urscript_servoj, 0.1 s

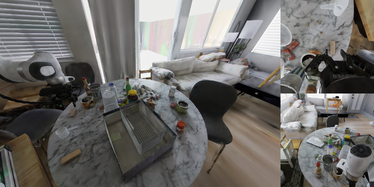R joints 10 8 17 -143 -11 145 -23, 392 198 65, -8 -11 -99, -85 52 1, 53. Camera 294 -463 504, 68 46 -58, 57 -82 1
servoj([0.1830, 0.1418, 0.2931, -2.4945, -0.1893, 2.5278, -0.3971])
rq_move(94)

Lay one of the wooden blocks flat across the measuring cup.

servoj([0.1891, 0.1687, 0.2927, -2.4754, -0.2170, 2.5280, -0.4043])
rq_move(95)
